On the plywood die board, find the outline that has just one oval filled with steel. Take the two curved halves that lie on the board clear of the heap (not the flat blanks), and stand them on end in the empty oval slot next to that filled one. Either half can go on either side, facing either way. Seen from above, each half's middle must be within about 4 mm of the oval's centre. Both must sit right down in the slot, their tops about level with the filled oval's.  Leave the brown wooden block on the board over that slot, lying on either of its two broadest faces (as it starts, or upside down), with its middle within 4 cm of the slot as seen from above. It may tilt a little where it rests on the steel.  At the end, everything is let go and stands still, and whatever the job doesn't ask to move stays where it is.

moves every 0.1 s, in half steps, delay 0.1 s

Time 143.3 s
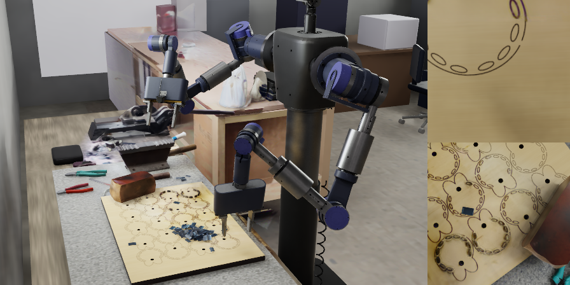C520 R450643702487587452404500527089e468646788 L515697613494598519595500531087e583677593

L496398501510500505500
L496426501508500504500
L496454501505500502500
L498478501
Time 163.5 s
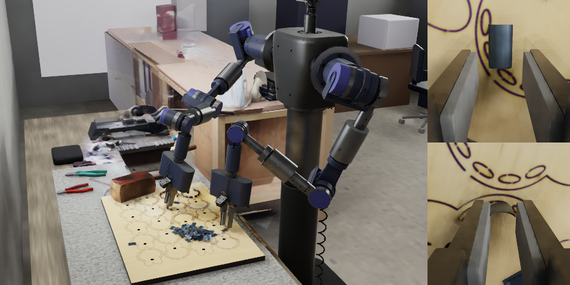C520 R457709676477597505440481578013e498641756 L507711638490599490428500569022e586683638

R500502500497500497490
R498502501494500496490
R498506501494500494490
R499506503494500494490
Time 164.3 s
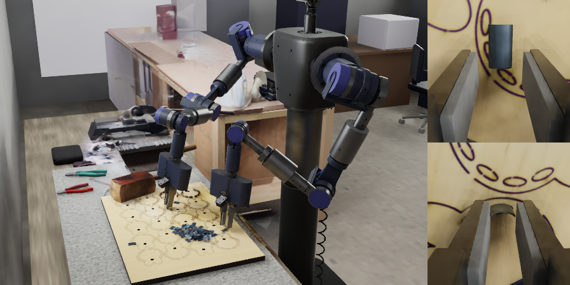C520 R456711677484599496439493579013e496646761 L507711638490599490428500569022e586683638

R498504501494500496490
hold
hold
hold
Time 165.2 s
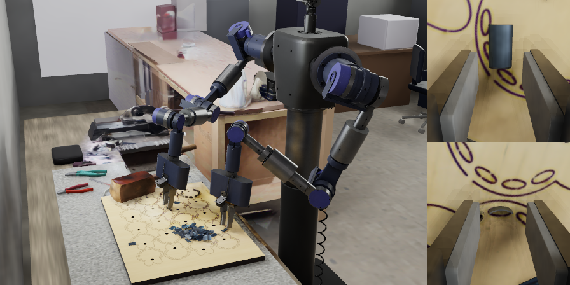C520 R456711677485599494439496579022e496648763 L507711638490599490428500569022e586683638

hold
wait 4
R500484500
R500470500
R500466500
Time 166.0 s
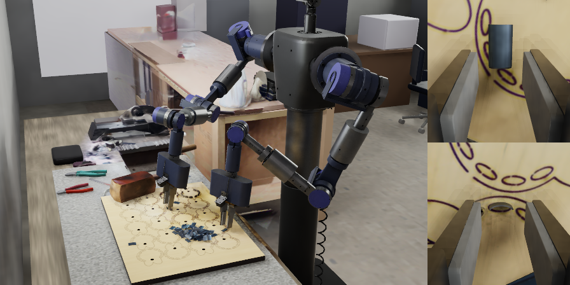C520 R456710677486599494439496579022e495648763 L507711638490599490428500569022e586683638

R500466500
R497480499
R497494499
hold
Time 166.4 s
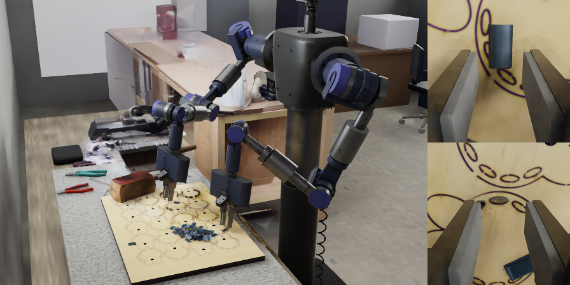C520 R456704677486599494439496579022e495646762 L507711638490599490428500569022e586683637

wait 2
L501504502
L501508504
L503508503e502504470
L503510503e502504461
L502508499
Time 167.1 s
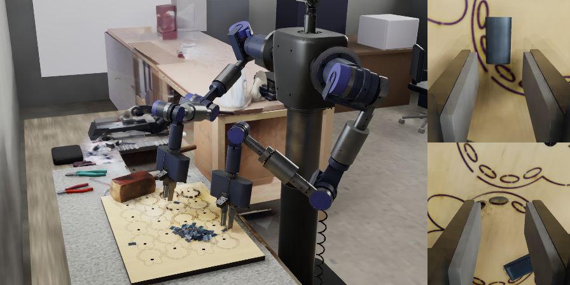C520 R456704677486599494439496579022e495646762 L508713639490599490428500569022e586683635

L501506497
L500506500
L500504500e497500472
Le494500470
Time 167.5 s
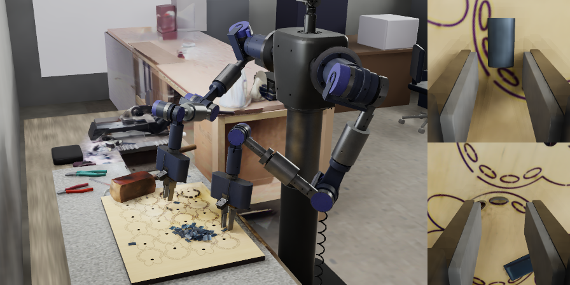C520 R456704677486599494439496579022e495646762 L508713639490599490427500569022e587683632

hold
hold
hold
hold
L500500500500500500486
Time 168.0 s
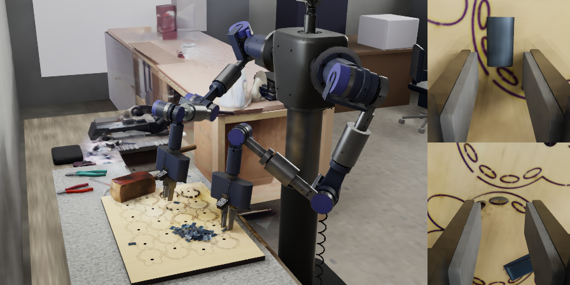C520 R456704677486599494439496579022e495646762 L508713639490599490428500569022e586683629

L500500500500500500486
L499500503500500500495
L501500502500500500495
L500502500500500500495
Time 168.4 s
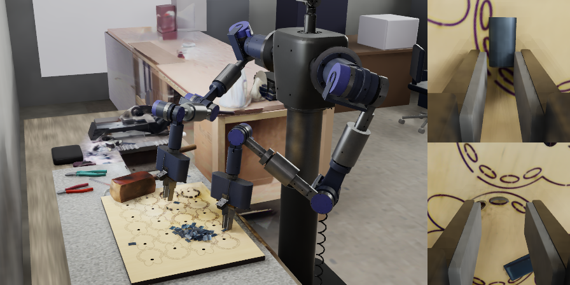C520 R456704677486599494439496579022e495646762 L508713639490599490427500569013e585683629

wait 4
L500490500
L500482500
L498466501501502502490
L496450501501504502490e466492486
L486454507500518506490e469492471
L476464510498532511490
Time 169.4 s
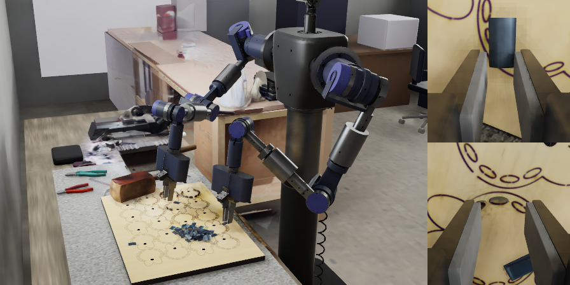C520 R456704677486599494439496579022e495646762 L507705640488599491432498573013e582682626

L469478515497546516490
L462486517496558520490
L462492517497560522490
L460492518497560522490
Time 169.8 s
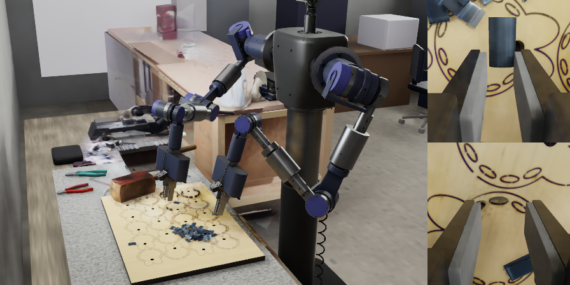C520 R456704677486599494439496579022e495646762 L499701644470595498469492595013e581681616

L461492515494558521490
L460492518496558520490e514494449
L460492520496560520490e515492452
L462492519497560522490
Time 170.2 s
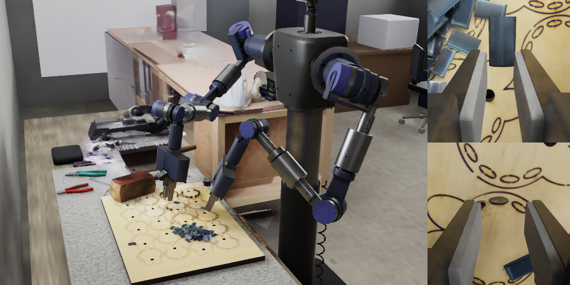C520 R456704677486599494439496579022e494647763 L490699649457589512516495598013e584680602

R504494499497494503500 L462494519503560520490
R506490500491488505500e490526527 L462494517508558518490
R512480498482476508500e490548552 L462496517516556516490
R515470499475466513500 L462498519522556514490e491480455
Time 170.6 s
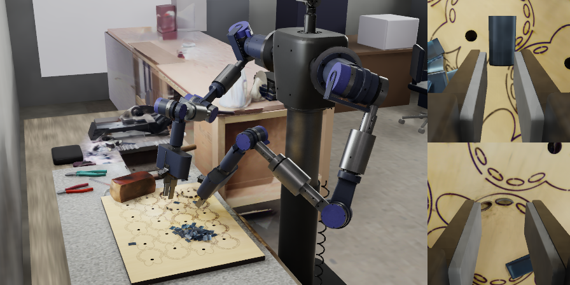C520 R457700676483597484431499572022e494652768 L483698654456581539560495580013e585676589

R520464497469462515500 L462498519525556512490e476480468
R521462499468458517500 L462496519527556510490
R521460499466456518500 L462494519527554510490
R521460499465456516500 L460494518525554511490
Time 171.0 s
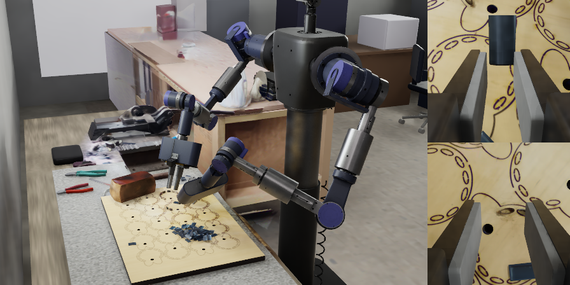C520 R462691675480587455411503545022e493664784 L475698658473567569590491543013e575670584

R518472498471462514500 L460494520527556510490
R514480493475468513500 L460492520527556512504
R508500487484480508500 L463492521525552511508
R503518484491490503500 L465492521522550509500
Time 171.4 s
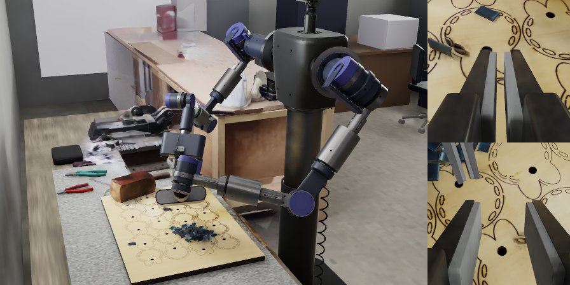C520 R464687673486575436402500522022e493671797 L467698661501551586600496501005e555662588

R502518487494494502500 L474488515516536505500
R500500500500500500500 L500500500500500500500
R500500500500500500500 L500500500500500500500
R501504496 L501506497504508499500
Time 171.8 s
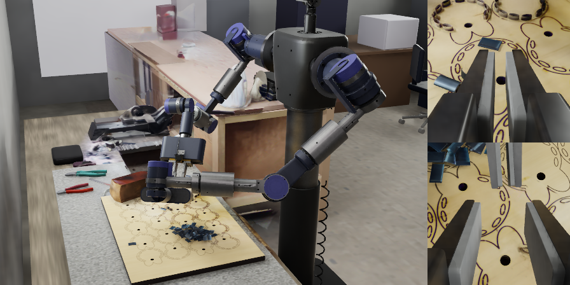C520 R466689672487574434402500519022e494672799 L465698663512546588599498488005e541654593

L494490506
hold
hold
hold
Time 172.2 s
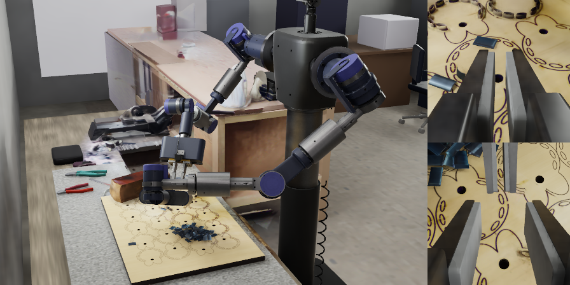C520 R465689671487573433402500519022e494672799 L464697664513544589599499486005e539653595

hold
R502490512 L500500500500500500515
R503482522 L500500500500500500515
R500478551 L498500501493506504500
R499474577 L497498503486510507500
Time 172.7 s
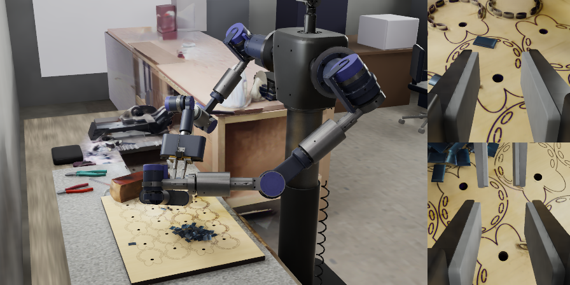C520 R466685677487573433402500518022e493673804 L465698663514546587599499484020e538651595

R493484597498500501500 L494498508473520513500
R489494610 L489496510464530519500
R484502609498502501500 L486494513457536521500
R488502599 L486494513453538523500
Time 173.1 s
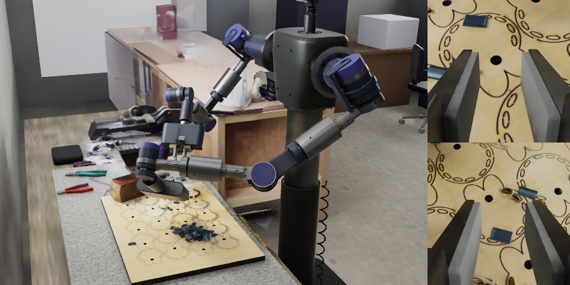C520 R464683699487572432402500519022e492676819 L463698665523570568593504464020e531644600

R492502570 L484492514453538524500
R494502544 L484492514455538524500
R496500520 L486494513463544523500
R499502504 L486498513472548522500
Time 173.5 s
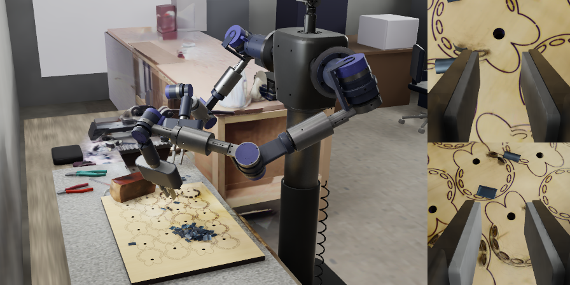C520 R462683710486572432402500519022e493677831 L460697668524591534576504435020e522635611

L484502516484552520500
L484504514491558518500
L486506515495560516500
L486506515496562514500
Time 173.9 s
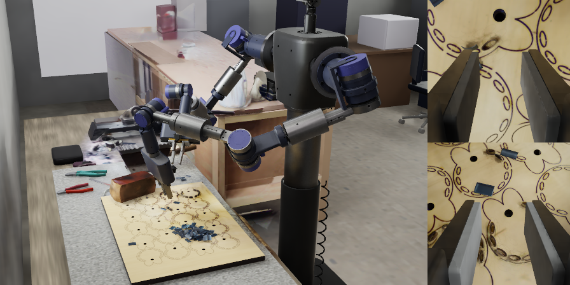C520 R462683710487572432402500519022e493677831 L457698671521596516540506409020e518629620

L484508516496560514500
L484506516497560516500
L486506513497562516500
Re510504499 L484508514497560516500
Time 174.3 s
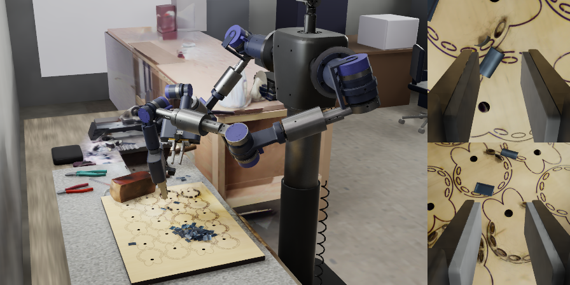C520 R462683710487572432402500519022e493677831 L454700674514599505492506401020e517627625

Re510504499 L486512515496556514500
L487518513496554514500
L491532510499538511500
L496546508499522504500
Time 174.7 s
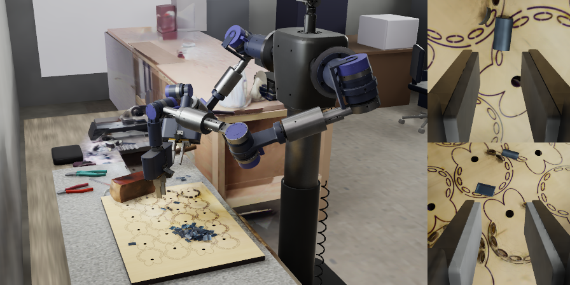C520 R463683710487572432402500519022e494678831 L450703678504600500455502411020e517627626

L498542501499510503500e496492495
L499530498
L499514498
hold
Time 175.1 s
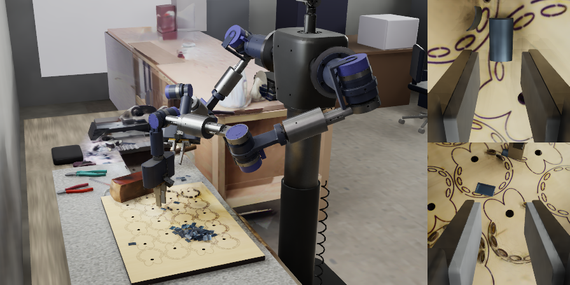C520 R463683710487572432402500519022e494678831 L450710677503600499451501413020e517628626

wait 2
L501504502
L501510502
L501512502e494486500
L501512502e494482500
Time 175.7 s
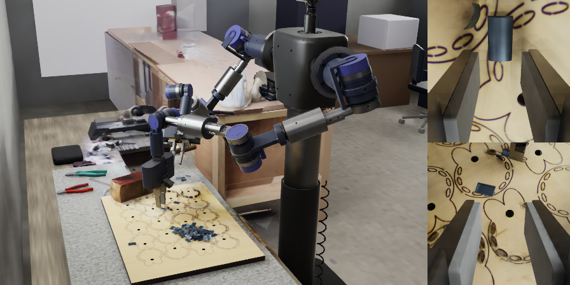C520 R463683710487572432402500519022e494678831 L451713678503600499450501413020e517628626

L499510498
L499506498
L500504500
L500504500
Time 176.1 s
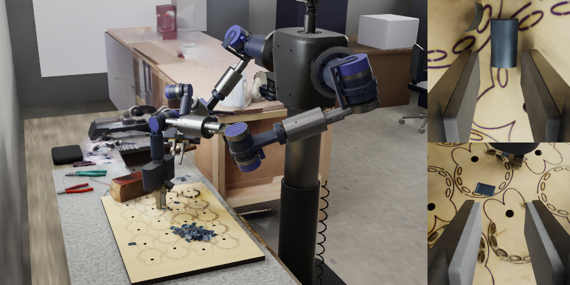C520 R463683710487572432402500519022e494678831 L450713678503600499451501413020e516626626

Le494488500
Le494486500
hold
hold
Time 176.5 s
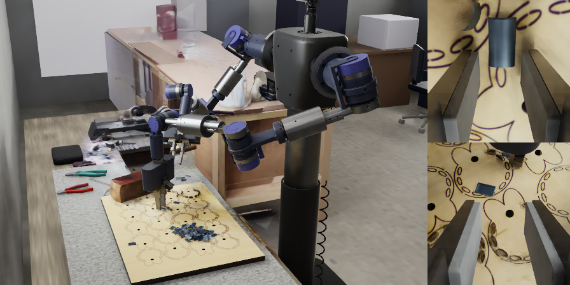C520 R463683710487572432402500519022e494678831 L450713678503600499450500413020e516625626

hold
L500500500500500500487
L500502500500500500487
L500502500500500500495
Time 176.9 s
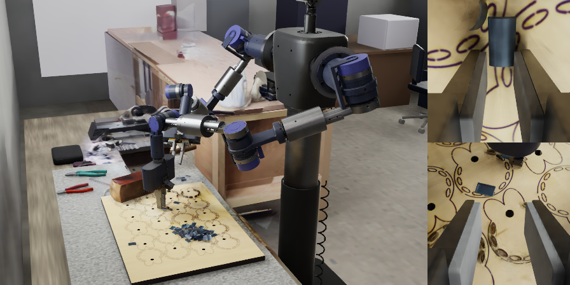C520 R463683710487572432402500519022e494678831 L450713678503600499450501413013e516625626

L500500500500500500495
L500500500500500500495
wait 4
L500492500
L500484500
L499468498
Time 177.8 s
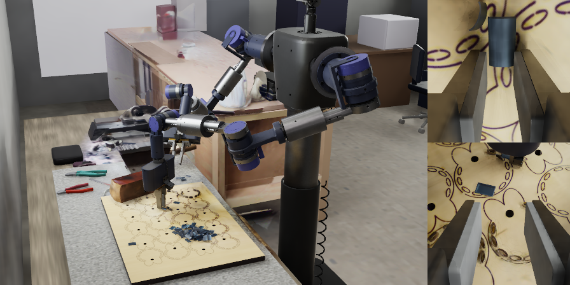C520 R463683710487572432402500519022e494678831 L450713678503600499450501413013e515624625

L499454498501498497490
L503456497504486492490
L506462494506476487490e489468499
L511476490509466478504e491474510
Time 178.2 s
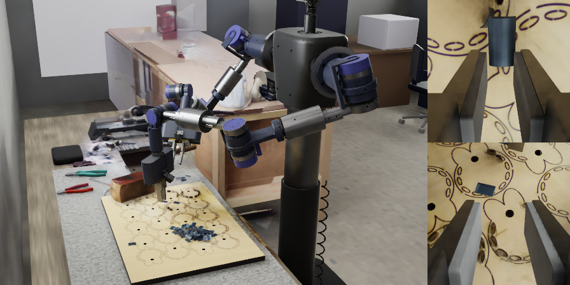C520 R463683710487572432402500519022e494678831 L451704678509600503459506409013e514621625

L512486485512454473500
L514492485513450470490
L516492490515450470490
L515492488515448470504
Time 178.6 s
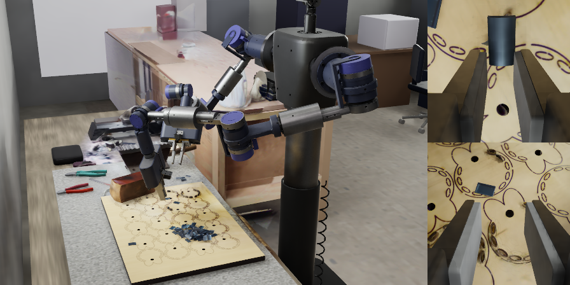C520 R463683710487572432402500519022e494678830 L454702674525596516493518402013e513617627

L515492488515448470500
R502500487 L515492488515450470490
R504500473 L514492487515450470490
R505502446 L515492488515450470490
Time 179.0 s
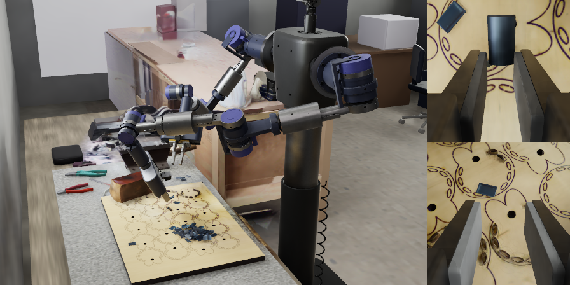C520 R463684707487572432402500519022e494677826 L458700671536583541542525413013e513618626

R507500422502498499500 L514494487515450470490
R511498403 L512494485515448470490e528556383
R510498393502500499500 L513496483516448471490e543570371
R510506399 L514496478516450471504
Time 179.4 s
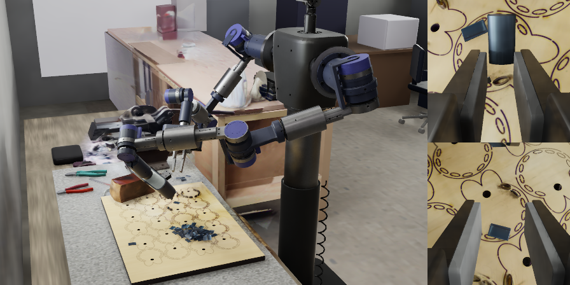C520 R465684688488574434402500519022e493675812 L460698669533569564578519440013e518626611

R509510408503500501500 L516496480515450470490
R504520431 L513496483514454472495
R500522451 L514496485513458476500
R499520473 L509498489509470484495
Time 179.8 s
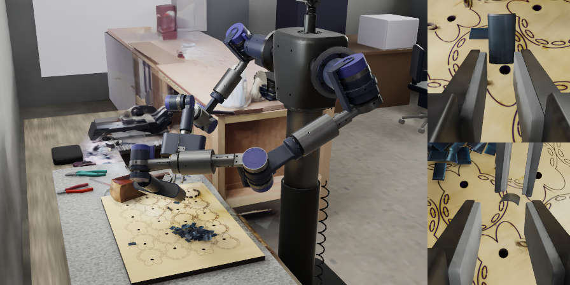C520 R465688673487574434402500519022e494672799 L462696666520555581596504473013e529637592

R498516488 L507502489505482490490
R500506494 L502500495502492495490
L502500499502498499504
L501500502
